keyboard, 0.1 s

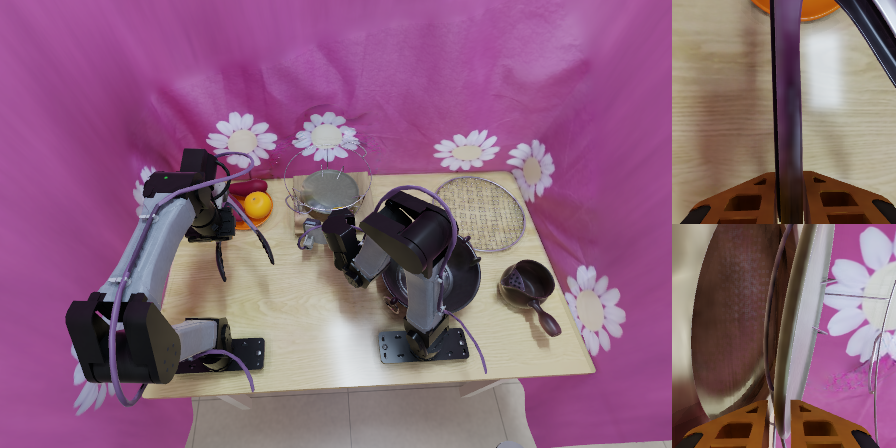R 18 786 546, -7 32 94, -8 -95 31, 6. L -253 682 415, -2 97 25, 100 0 10, 8. Camera 848, 1 84 55, 100 -1 0

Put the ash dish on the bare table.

R> x6 L> x8
